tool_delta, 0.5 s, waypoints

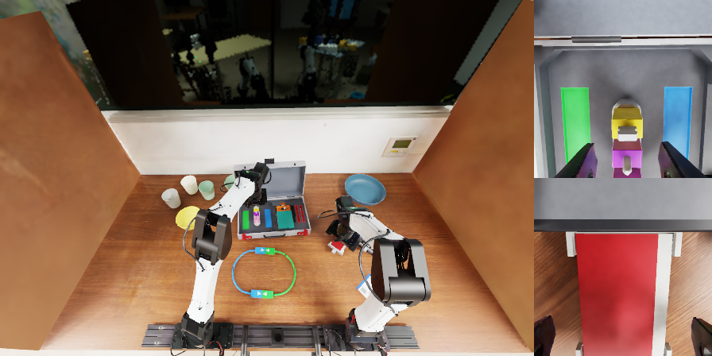R 296 821 395, 12 98 13, 74 0 -67, 77. L -68 767 552, -2 96 28, 100 0 7, 37. Camera 878, -2 74 68, 100 2 0

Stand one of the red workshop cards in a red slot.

R498501517500499499501 L500500500500500500499
